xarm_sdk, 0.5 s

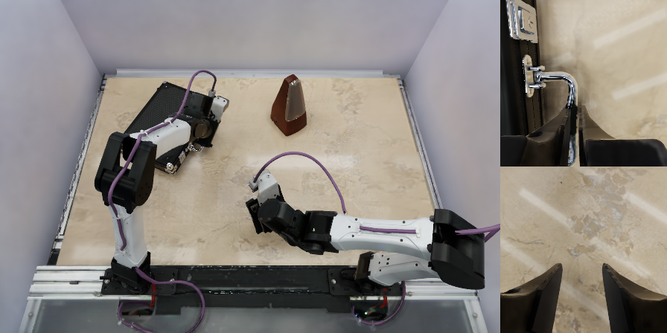R 173 -21 104, 68 46 -58, 56 -83 0, 46. L 449 150 27, 54 -15 -83, -42 -90 -10, 8. Camera -157 6 955, 48 0 -88, 0 -100 0
right.set_servo_cartesian([173.3, -20.5, 103.8, -179.5, -54.8, 33.4])
right.set_gripper_position(446)
left.set_servo_cartesian([449.4, 150.1, 27.3, -173.0, -33.2, -28.5])
left.set_gripper_position(79)

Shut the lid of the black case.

right.set_gripper_position(452)
left.set_servo_cartesian([447.9, 152.4, 21.7, -172.9, -32.3, -28.3])
left.set_gripper_position(57)
